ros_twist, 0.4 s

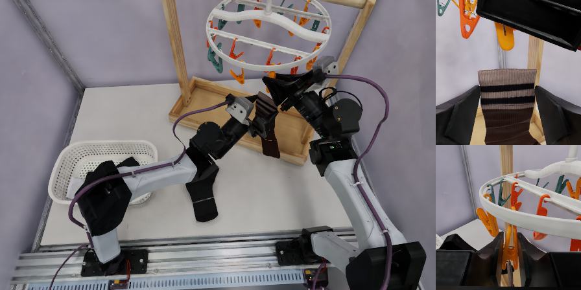R 349 -176 423, 73 60 33, 64 -77 -2, 17. L 337 -170 331, 60 -73 32, -77 -64 -3, 70. Camera -126 -29 888, 52 -1 -85, -5 -100 -2

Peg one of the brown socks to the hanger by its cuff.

right_twist: {linear: {x: 0.000, y: 0.000, z: 0.000}, angular: {x: 0.00, y: 0.00, z: 0.00}}
right_gripper: {position: 0.000}
left_twist: {linear: {x: 0.001, y: 0.000, z: 0.001}, angular: {x: 0.00, y: 0.00, z: 0.00}}
left_gripper: {position: 0.065}
